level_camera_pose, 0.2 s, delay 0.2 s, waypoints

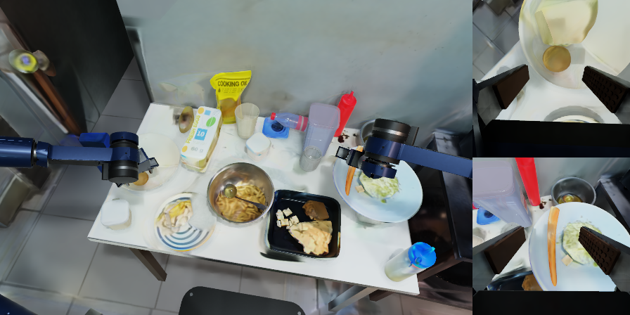R 365 735 506, 28 75 60, 91 -1 -42, 74. L -320 850 509, -20 94 27, 81 1 59, 73. Camera 931, 0 82 57, 100 0 0
R591684376528575560591499458074 L420712377480594527581501559073

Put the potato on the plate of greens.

R591684376528575560591499458075 L416726384479594527581501559075
